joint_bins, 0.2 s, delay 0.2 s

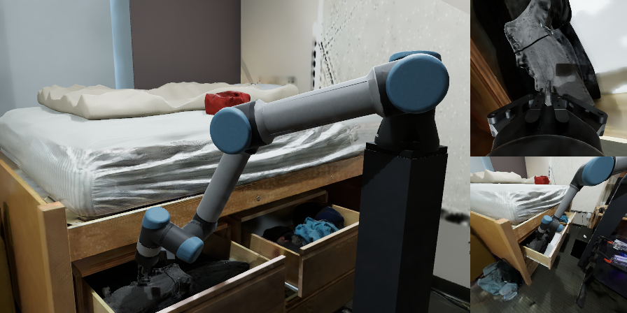R joints -140 17 47 -177 -101 138, 537 557 -484, 42 9 -90, -89 21 -39, 8. Camera -623 848 203, 85 -48 -22, -49 -87 0

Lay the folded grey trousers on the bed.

128 128 127 129 128 128 0
